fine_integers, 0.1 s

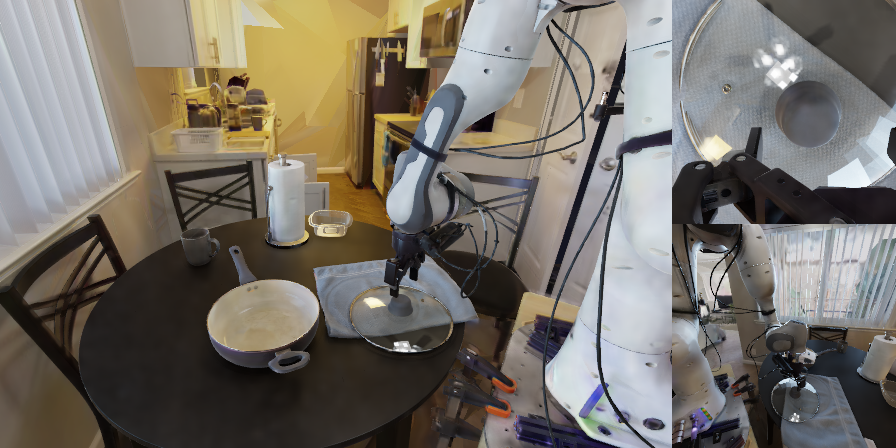R 388 -106 103, -2 0 -100, 11 99 0, 89. Camera 131 569 598, 52 -75 -41, -82 -57 0
38751,-10633,10256,-1759,-31212,13,8860

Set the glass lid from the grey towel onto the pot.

39083,-10881,10384,-1724,-31331,-53,8860
